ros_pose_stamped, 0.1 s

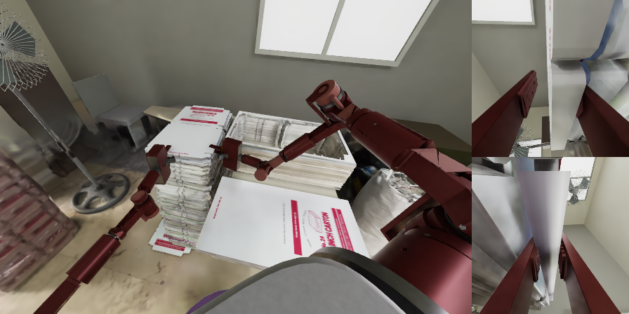R 731 -246 172, 80 60 -2, 4 -2 100, 15. L 789 -41 179, 88 -47 -9, -8 4 -100, 32. Base. Head -28 40. Camera 91 -24 693, 66 -38 -65, -46 -89 5
right_pose: {position: {x: 0.7309, y: -0.2461, z: 0.1715}, orientation: {x: 0.333, y: 0.631, z: 0.632, w: 0.303}}
right_gripper: {position: 0.0148}
left_pose: {position: {x: 0.7888, y: -0.0414, z: 0.1793}, orientation: {x: -0.377, y: 0.634, z: -0.580, w: 0.346}}
left_gripper: {position: 0.0317}
base: {forward: 0.0000, left: 0.0000, turn_left: 0.000}
head: {pan: -0.486, tilt: 0.698}

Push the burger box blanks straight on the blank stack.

right_pose: {position: {x: 0.7309, y: -0.2461, z: 0.1715}, orientation: {x: 0.332, y: 0.631, z: 0.632, w: 0.303}}
right_gripper: {position: 0.0123}
left_pose: {position: {x: 0.7805, y: -0.0375, z: 0.1806}, orientation: {x: -0.392, y: 0.658, z: -0.552, w: 0.329}}
left_gripper: {position: 0.0383}
